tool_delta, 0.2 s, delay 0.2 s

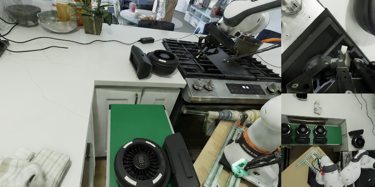R 386 331 802, -26 94 21, -77 -34 54, 11. Camera 486, 10 63 77, 99 -15 0

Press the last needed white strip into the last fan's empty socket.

R600563504487500503489
